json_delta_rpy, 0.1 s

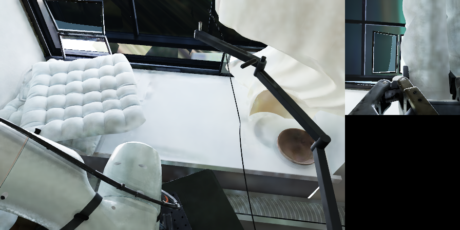R 476 209 101, 73 -68 5, 2 -6 -100, 49. Camera -186 -10 849, 59 -24 -77, -38 -93 0

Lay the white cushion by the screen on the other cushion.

{"arm": {"position": {"x": 0.3, "y": 0.2, "z": 0.3}, "grip": 0.11}}
